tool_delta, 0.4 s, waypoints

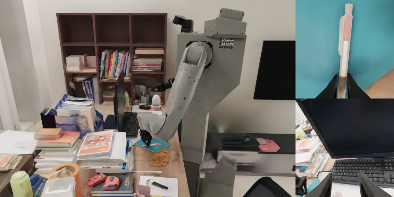R 44 543 1686, -92 22 -32, -24 32 92, 38. L 0 827 1329, 20 98 7, 25 2 -97, 14. Camera 849, 0 34 94, 100 0 0

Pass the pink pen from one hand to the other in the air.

R500500500500500500501 L503502488499501500486
